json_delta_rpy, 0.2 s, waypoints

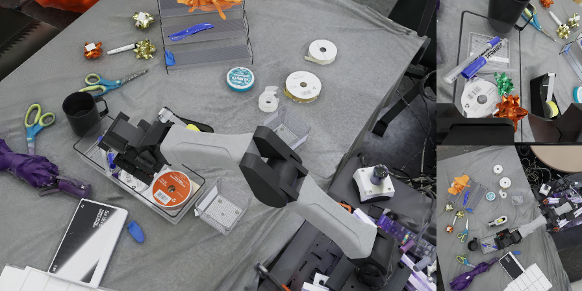R 549 51 68, 47 -33 -82, 0 -93 38, 71. Camera 55 479 1151, 32 -43 -85, -80 -59 0

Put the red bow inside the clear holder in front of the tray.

{"arm": {"position": {"x": 5.1, "y": 3.1, "z": -4.1}, "rotation": {"roll": 1.6, "pitch": -0.8, "yaw": 0.8}, "grip": 0.97}}
